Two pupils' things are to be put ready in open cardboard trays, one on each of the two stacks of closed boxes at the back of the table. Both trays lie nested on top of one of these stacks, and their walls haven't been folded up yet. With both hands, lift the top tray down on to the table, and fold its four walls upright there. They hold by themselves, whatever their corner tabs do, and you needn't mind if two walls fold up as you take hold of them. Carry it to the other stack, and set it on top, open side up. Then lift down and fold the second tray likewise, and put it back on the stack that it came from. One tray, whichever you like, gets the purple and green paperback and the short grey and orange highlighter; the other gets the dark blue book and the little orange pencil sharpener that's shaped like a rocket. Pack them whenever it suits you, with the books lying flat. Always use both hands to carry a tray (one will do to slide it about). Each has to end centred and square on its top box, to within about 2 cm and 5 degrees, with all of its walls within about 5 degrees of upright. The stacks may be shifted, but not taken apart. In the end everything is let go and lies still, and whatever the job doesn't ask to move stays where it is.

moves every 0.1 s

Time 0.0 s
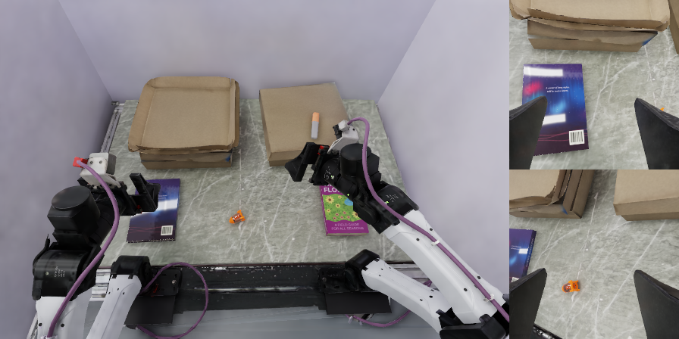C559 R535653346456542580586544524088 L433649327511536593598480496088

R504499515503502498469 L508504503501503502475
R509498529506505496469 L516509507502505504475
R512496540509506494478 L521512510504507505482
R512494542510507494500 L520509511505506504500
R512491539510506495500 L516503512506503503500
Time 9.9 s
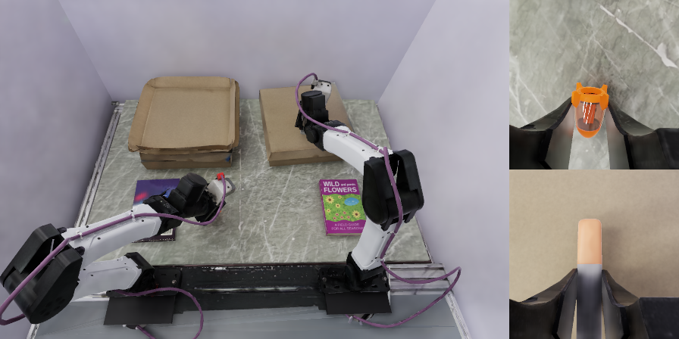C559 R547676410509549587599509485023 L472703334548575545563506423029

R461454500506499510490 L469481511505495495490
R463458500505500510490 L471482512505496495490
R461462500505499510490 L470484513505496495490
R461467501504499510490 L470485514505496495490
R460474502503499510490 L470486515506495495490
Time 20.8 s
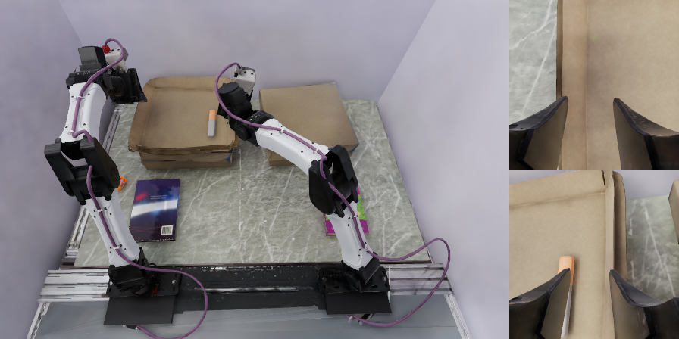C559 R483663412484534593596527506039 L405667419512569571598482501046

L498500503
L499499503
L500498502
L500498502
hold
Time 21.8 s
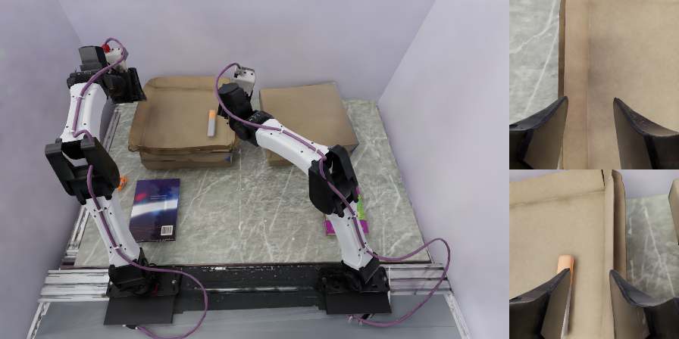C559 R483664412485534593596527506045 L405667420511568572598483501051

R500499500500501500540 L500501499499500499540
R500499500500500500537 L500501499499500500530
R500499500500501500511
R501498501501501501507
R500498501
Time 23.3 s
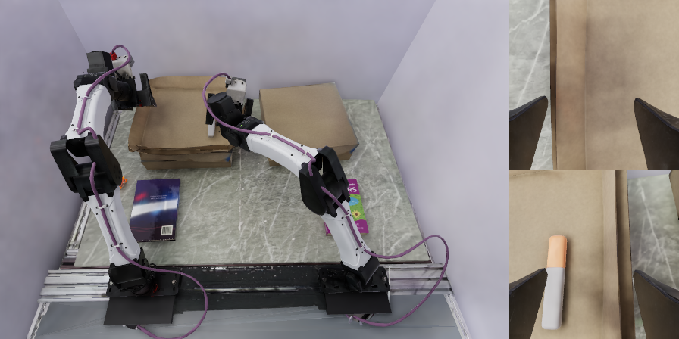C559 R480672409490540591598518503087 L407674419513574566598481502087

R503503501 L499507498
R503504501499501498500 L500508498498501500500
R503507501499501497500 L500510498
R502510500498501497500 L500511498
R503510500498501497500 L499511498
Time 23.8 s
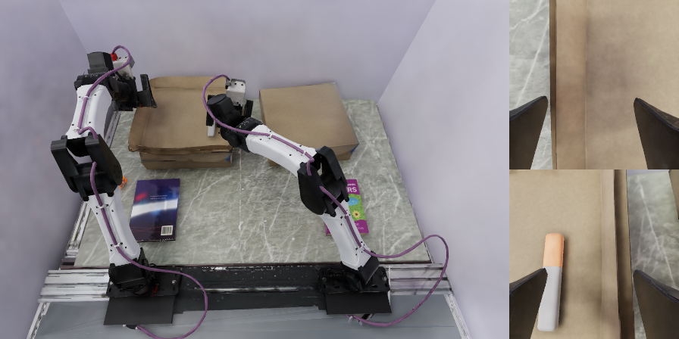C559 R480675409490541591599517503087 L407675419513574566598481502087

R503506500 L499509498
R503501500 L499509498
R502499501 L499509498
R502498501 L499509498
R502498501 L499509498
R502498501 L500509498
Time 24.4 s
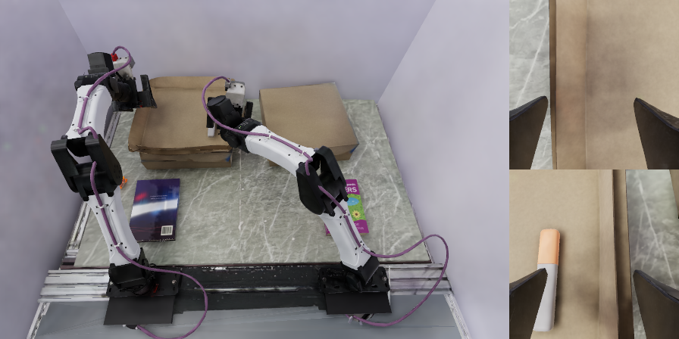C559 R481677409491542590599515503087 L407676418513575565598481502087

R502497501 L500507499
R502496501 L500504500
R501496501
R501497501
R500497501
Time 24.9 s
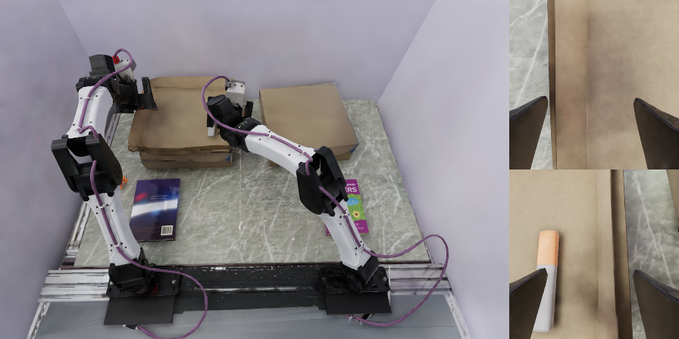C559 R481676409492542590599515502087 L407678418513575565598482502087

hold
hold
hold
hold
hold
R492501499500500500460 L509499500499501500460
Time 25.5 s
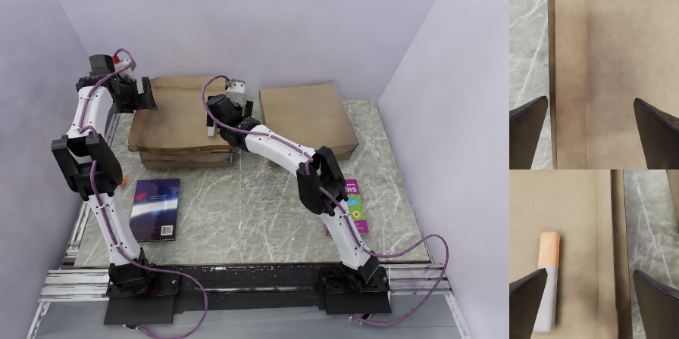C559 R481675409492542590599515502082 L407678418513575565598482501082

R483501499500500500460 L518499500499501500460
R486501499500500498460 L512499501500500503460
R493504497500500496460 L506499502500499505460
R500507494499499493460 L500500501501499507460
R502506495499499492470 L492499501501498510471
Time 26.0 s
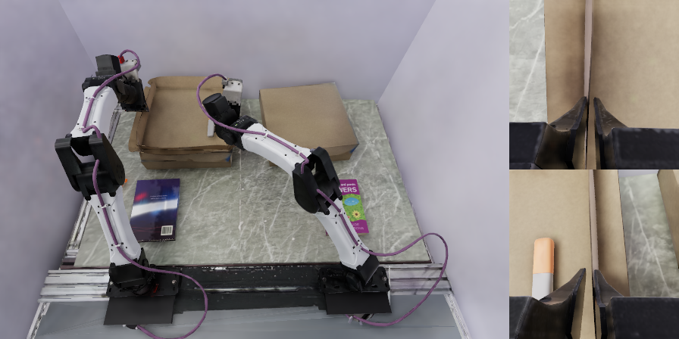C559 R481676411498541591600509498006 L407679419508576565599488502005

R498505495499497493492 L494500500501499510493
R497506495499496492500 L498498500501500511500
R497506495499497493500 L500500498500500510500
R497507495499497493500 L501502496499500509500
R501511492497498492499 L502506489496500506499
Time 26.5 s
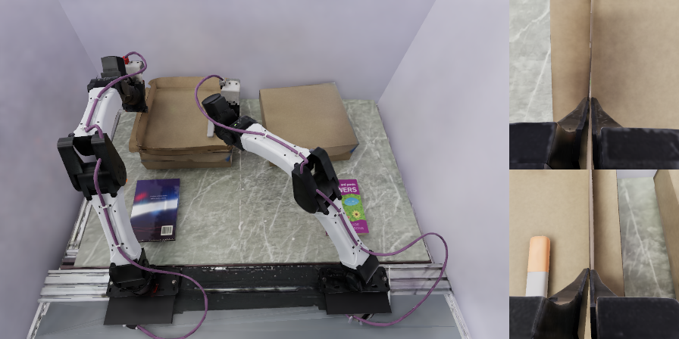C559 R482676411498541591600504500002 L407680419502576565600497501002

R505515490495499490499 L503510482492500503499
R505499489496499492499 L502494481493500502499
R504483488497499492499 L502479480494500501499
R501463490502500497499 L500458487499499502499
R497446494507500502499 L498440494505498502499
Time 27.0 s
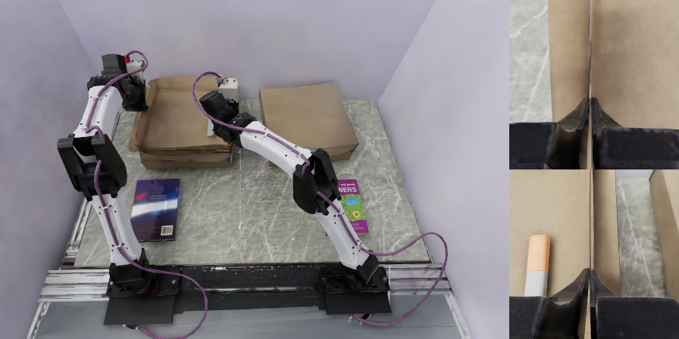C559 R482672409499543591600500501002 L408677418501577564600498500002

R501449488508500504499 L502440490508497503499
R507452480508500505499 L508449483508497502499
R516463467505500504499 L515463469505496501499
R521466460505500504499 L519466461505496501499
R523468458505501504499 L520466459506495501499
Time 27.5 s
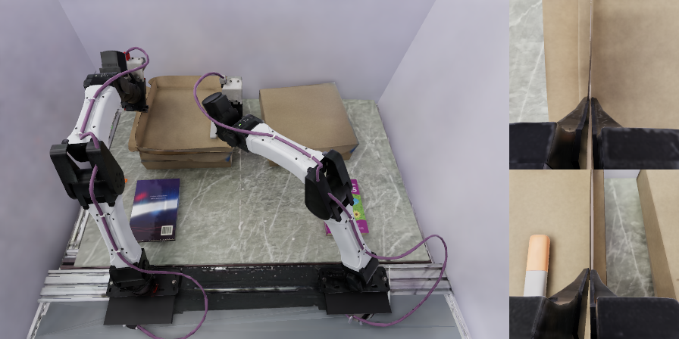C559 R486666401500541591600499501002 L413670409500577563600500500002

R523472459505501504499 L519468459507495501499
R519476467505502504499 L514471468507495501499
R520481467504502504499 L515475468506495501499
R522484466504503504499 L516477468505495501499
R526487461503503503499 L519481463504494501499
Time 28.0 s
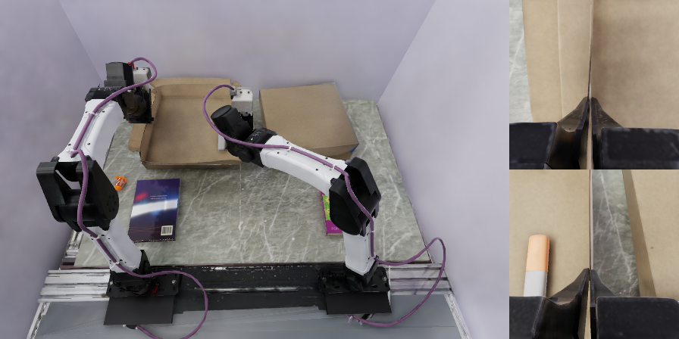C559 R494664387500542591600498501002 L420668395499578563600500502002

R528486458503503503499 L519479460504494501499
R529485458504503502499 L518479459505493500499
R530487458503503502499 L518480458504493500499
R523489469503503502499 L512483468504493500499
R524492469502503502499 L511484469503492501499
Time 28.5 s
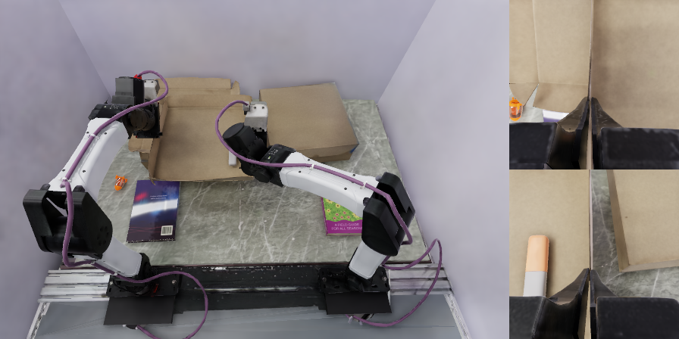C559 R503662373500541591600498501002 L429666381499577564600500502002

R526496466502503501499 L511488466502492501499
R531500459501503500499 L513491459501492501499
R527497465501503500499 L509490464501491500499
R527496465501503499499 L507488464502491500499
R529499464500503499499 L507491463501490501499
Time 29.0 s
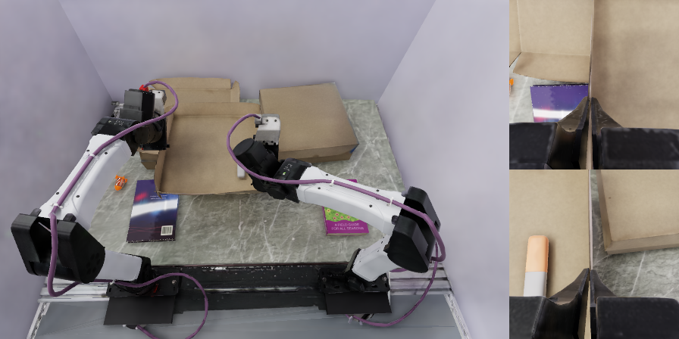C559 R510661361501541591600498500002 L436665369498577564600501503002

R534504459500504499499 L510494458500490501499
R531502466500504499499 L507492465501490501499
R531501466500504499499 L507492465502490500499
R531503464500503499499 L508493464502491500499
R533505462500503499499 L510495462502491501499
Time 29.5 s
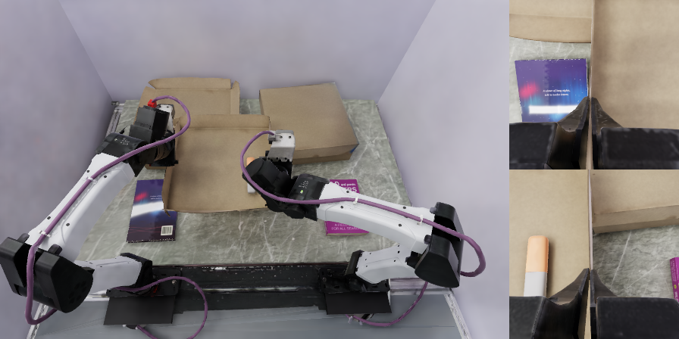C559 R518661348501542591600498500002 L444665356497578563600501503002

R535504459 L513493460502492500499
R535504459 L513494460502492500499
R527506469 L506496470501492501499
R526507472499502500499 L505497472501492500499
R526508473 L506498472501493500499
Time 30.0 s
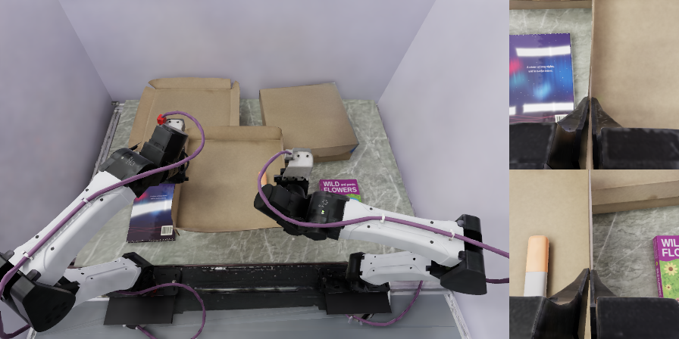C559 R526660336501542591600498500002 L452664344498578563600501503002

R528508470 L508498470501493500499
R529506469 L509497469502493500499
R526506472500503501499 L508497473502493500499
R525507474500503502499 L507498475502493499499
R517508476500503506499 L512497480504494497499
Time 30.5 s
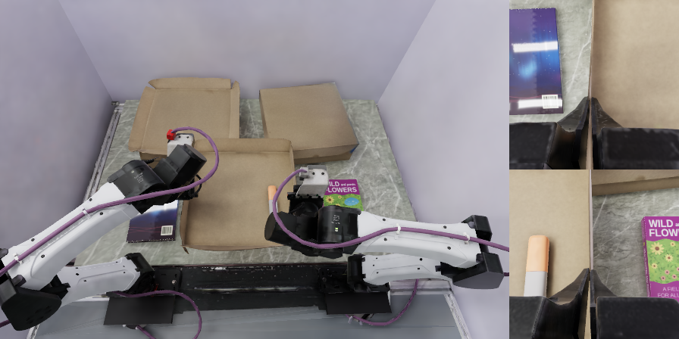C559 R533661325500543590600498500002 L459665333498578563600501502002

R510507478500502509499 L518496485505495494499
R499517480501500511499 L523505490507497493499
R488527482500498513499 L528514494507500491499
R485539487501498513499 L524527498506499491499
R483543493501499513499 L522531504506499490499
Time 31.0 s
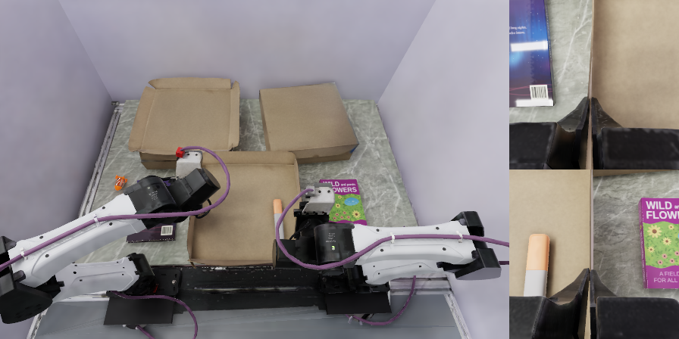C559 R537670318499544590600498502002 L463674327497577563600502502002

R481536496501499513499 L520524508507499489499
R480536498501498512499 L518524508506500490499
R480537498501498511499 L516525507506500491499
R480532498501498511499 L516520507505500492499
R481531499501497508499 L514521507505501493499
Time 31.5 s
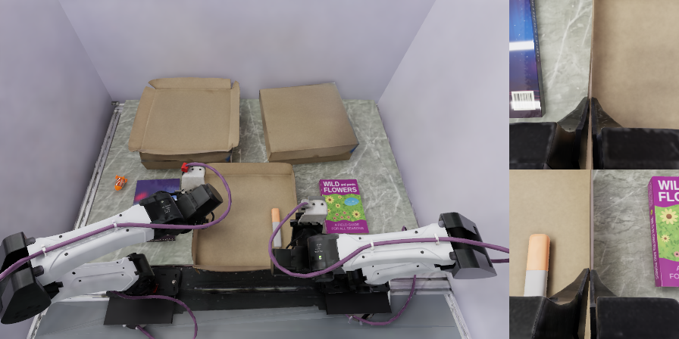C559 R536685318499544590600499502002 L462688326497577563600502502002

R483531500501496506499 L513522507504502494499
R484529504501495505499 L513522511503502494499
R485525507502496505499 L513518514503503495499
R485517511502496505499 L514511518503503495499
R485513512502496505499 L514508520503503495499
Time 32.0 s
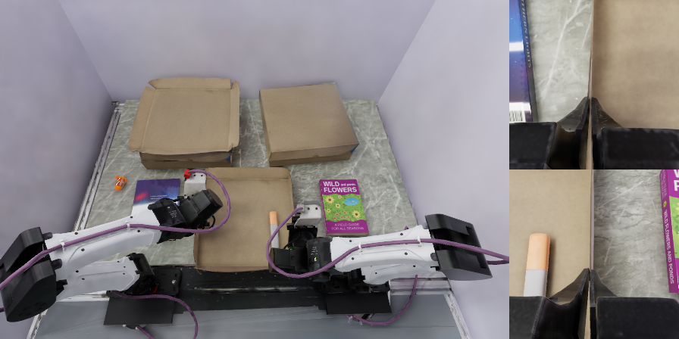C559 R536695321498543590600498503002 L462698328496577564600503503002

R485511514501497506499 L514507520503503495499
R485509514501496506499 L513506519503503495499
R484506509501496506499 L513502515503503495499
R487505506501497506499 L511501511502503496499
R490504503500498505499 L509500508501502496499
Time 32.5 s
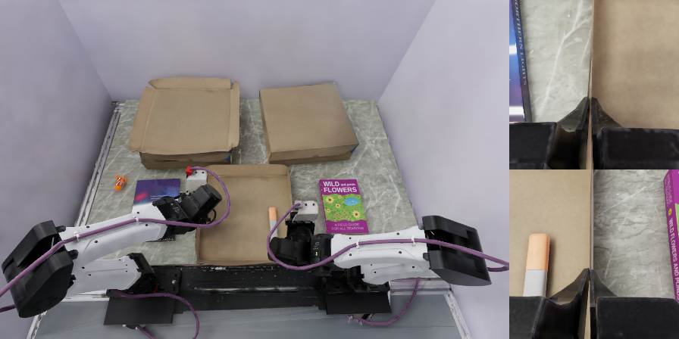C559 R536698325498542591600498503002 L462702333496576564600502503002

R493505502500498504499 L508501506500502497499
R496506502499499504499 L506502505500501497499
R498507502499499503499 L505503504
R499508502 L504503503499500498499
R499508501499499502499 L503503503
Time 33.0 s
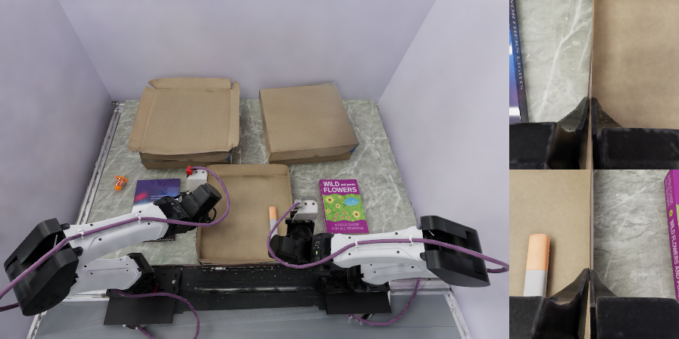C559 R536699326498542591600498503002 L462703334497577564600502503002

R499507501 L503501503
R499505500 L503500502
R499504499 L503499501
R499504499 L503499501
R499504499 L503499501
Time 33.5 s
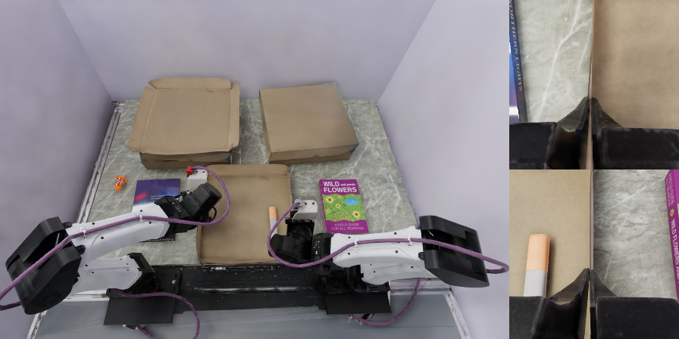C559 R536700326498542591600498503002 L462704334497577564600502503002

R499504499 L503499501
R499504499 L503499501
R499503499 L503499501
R498501499 L502498501
L502498502
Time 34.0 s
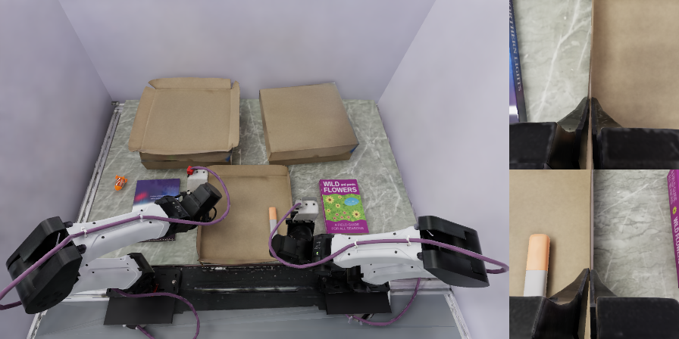C559 R536701326498542591600499503002 L462704334497577563600502503002

L502498502
L502497502
L502497501
L502498501
R496499504500499501499 L502498505501501499499
R492498508500497501499 L503499509
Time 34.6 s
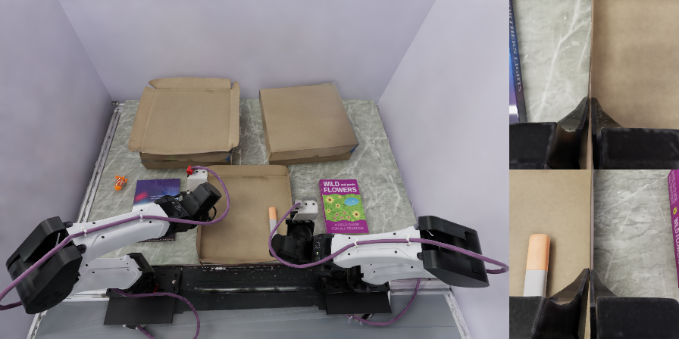C559 R536701327497542590600499503002 L462704334497578563600501503002

R493498511500498501499 L502499512
R495499511 L503499513
R495499509 L504499512
R495501507500498503499 L503499510
R495501506500498503499 L503498509
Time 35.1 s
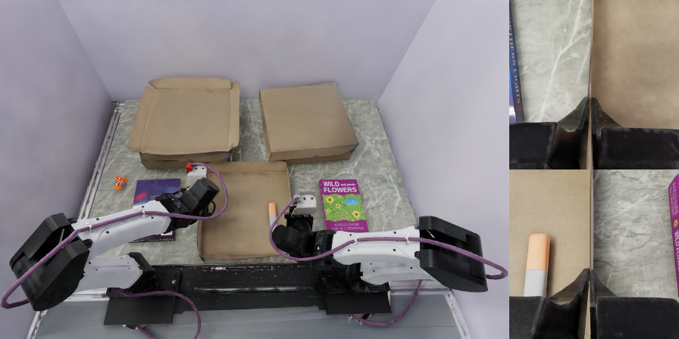C559 R536701331497542591600498504002 L462705338498577563600500503002

R495502505500498503499 L503498509
R495501506 L502499509
R495501506 L502499510
R495501506 L502499510
R495501506 L502500510
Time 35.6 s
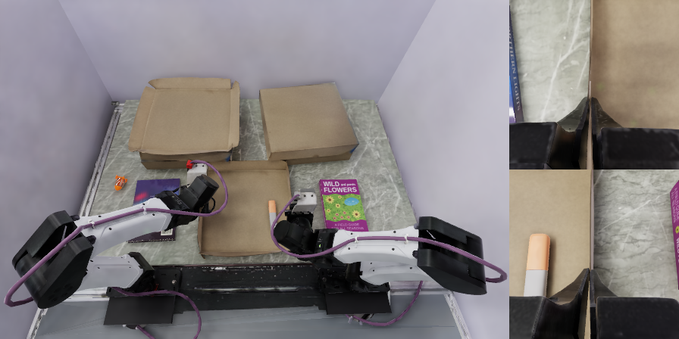C559 R536701333497542591600498504002 L462705340498577563600499503002

R495501507 L502500510
R495502507 L502500511
R494502507 L501500511
R494502507 L501499510
R494502506 L501500510
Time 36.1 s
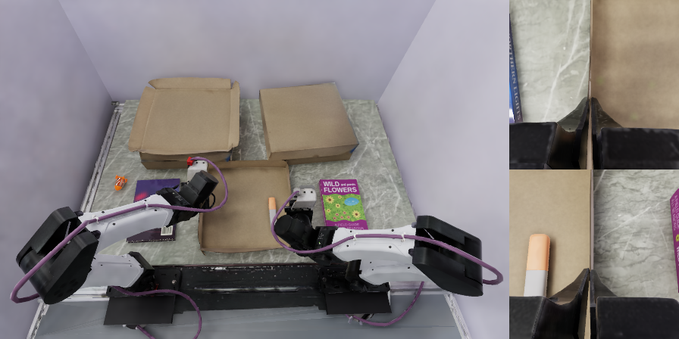C559 R536701336497542591600498504002 L462705343499577564600499503002

R495502506 L501500510
R495502506 L501499510
R495502507 L501499510
R499504506499501501499 L500500511500500502499
R504506505499503501499 L499500510500499502499
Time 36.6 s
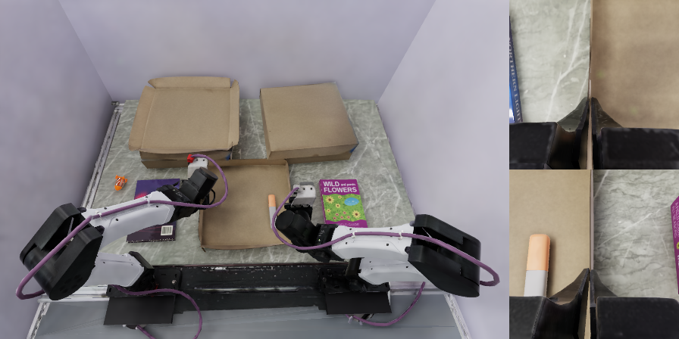C559 R536701338497541591600498504002 L462705345498578563600499503002

R507508499499505500499 L498501505500498502499
R510509495498506500499 L497502500500498502499
R511510494498506499499 L497502499500497502499
R509509492498505499499 L498502496501498502499
R507508491499503499499 L498503494
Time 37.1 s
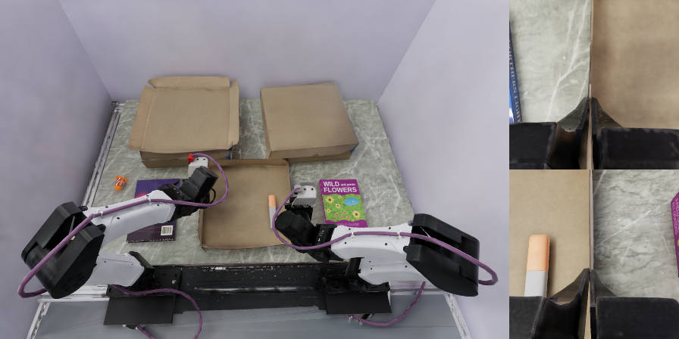C559 R536702338498542591600500502002 L462705345498578563600500503002

R505507490 L497503492500499502499
R502505490499501499499 L497504490
R500505489499499499499 L497504488500499501499
R498505489 L497505487
R498505491 L496504488
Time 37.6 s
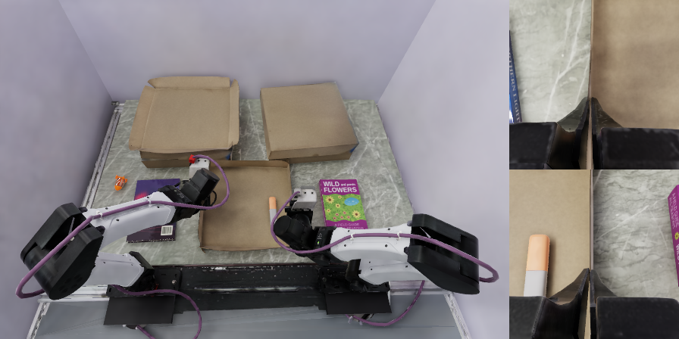C559 R536702336499541591600499502002 L462705344498577564600501502002

R499505492 L497504490
R499505494 L497504491
R499505494 L497504491
R499505494 L497504491
R498505494 L497504492
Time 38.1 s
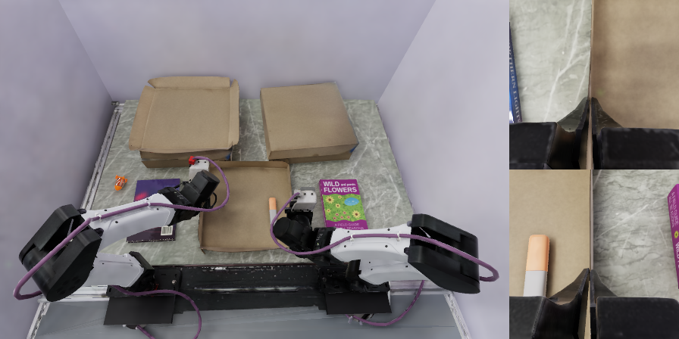C559 R536702335499540592600499502002 L462705343498576565600501502002

R499505495 L497504493
R499505496 L497504495
R499504497 L497504496
R499504497 L498504496
R500504498 L498504496
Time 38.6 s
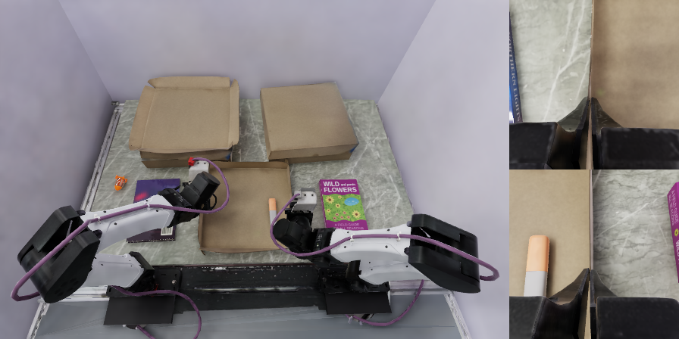C559 R536702335499540592600499501002 L462705343498576565600501503002

R500504498 L498504496
R500504498 L497504497
R500504498 L497504497
R499504498 L497504497
R499504498 L497503497
R500504498 L497503497
R500503498 L497503497
R500503498 L497503497
R500503498 L497503497
R500503498498498499524 L489507488494500506540
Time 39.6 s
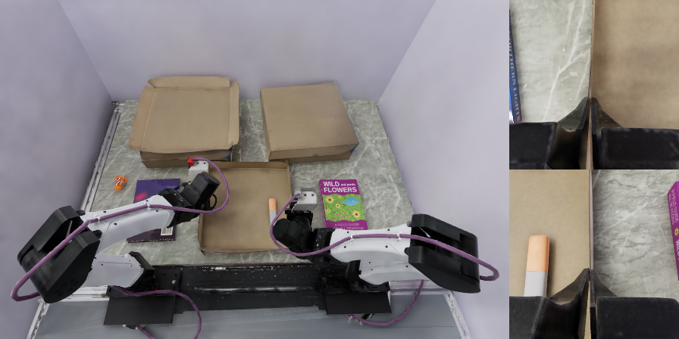C559 R536702334499541591600499501003 L462705342498576564600500503005

R500503498498498500524 L480511479489500510540
R500502499499499500521 L485495485492502509540
R506494506505504500500 L497470503500504505540
R509491509508506500500 L507456516507505500540
R509490510508507500500 L520442530514508495531
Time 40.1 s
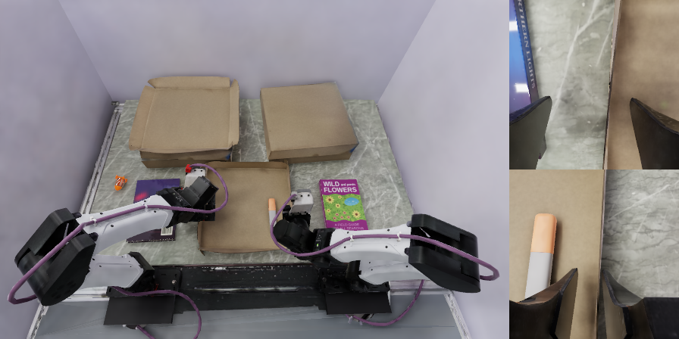C559 R534706331493548587600500508025 L458707334492585553600507503081

R508490509508507500500 L527438537518511493509
R507490509508506500500 L530440538519513493500
R505492507507505500500 L529450532519518495500
R505494505505504500500 L529458526519522496500
R504497503503503499500 L528465518520526496500
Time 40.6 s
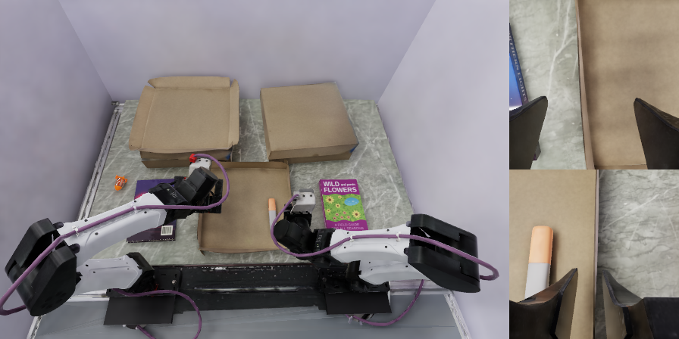C559 R535704333496543590600501504025 L465697338507580560600499491087

R504500502 L527470512521528496500
R503500501 L523476504520529497500
R502501500 L522476502521529498500
L523474502521529497500
R501502500 L524473501522529496500
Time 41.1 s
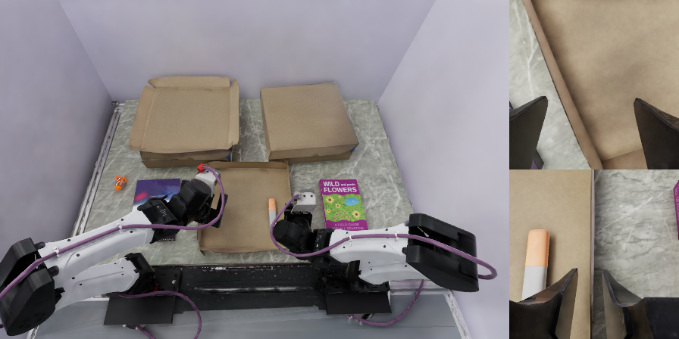C559 R535703334498542591600500503025 L470697331528574561592497461087

R501502499 L524473500522529495500
R500502499 L524473498522529495500
L524473497523529495500
R500502499 L524472497523530494500
R500502499 L524473496523529494500
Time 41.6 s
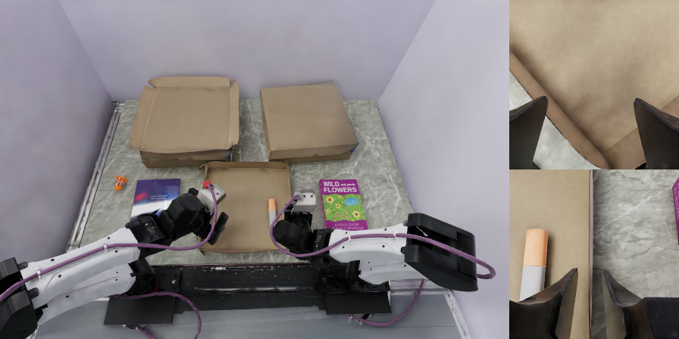C559 R536704334498542591600499502025 L474697323550566555575498434087

R500502499 L523472495523529494500
L523472494523529493500
R498501499 L522472493523530493500
R499501499499500501500 L521472492523529492500
L521473491523530492500
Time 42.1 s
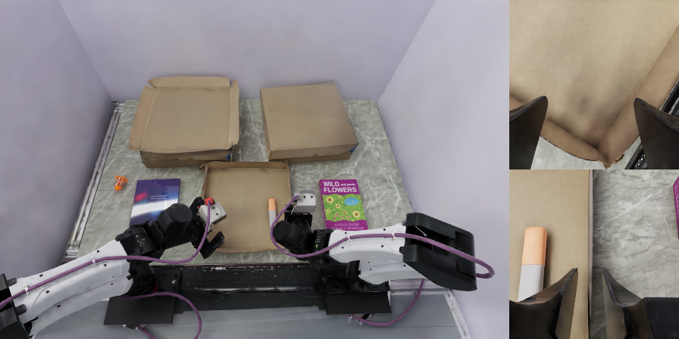C559 R536705333498542591600500502025 L477698314568559542552501414087

L520473490524530491500
R500501499 L519473489524530491500
L518472489524529490500
L517471489524528490500
L516472492524526490500
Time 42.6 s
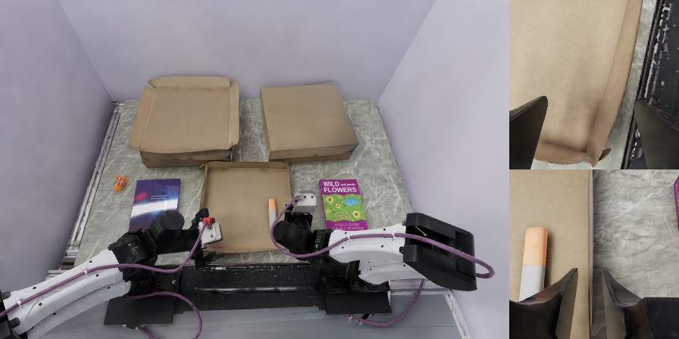C559 R536705333498542591600501502025 L480697305583550524523508403087

L514474494523523490500
L513478500521518491500
L513480506520514491500
L514487512517509493500
L516492517515506494500
